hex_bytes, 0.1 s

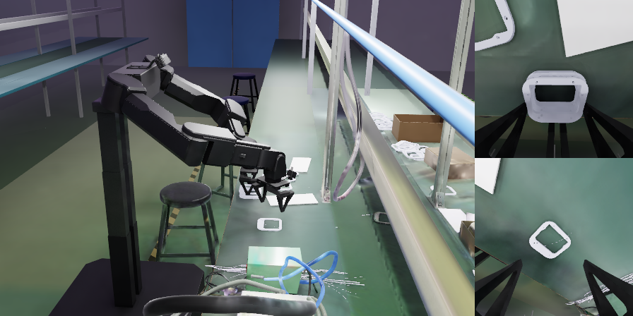R 122 724 1519, 0 100 0, 63 0 -77, 99. L 46 777 1785, -1 100 3, -11 3 -99, 87. Camera 809, 0 34 94, 100 0 0

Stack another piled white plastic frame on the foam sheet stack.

8008008008008008000017F480580C8017F880732C
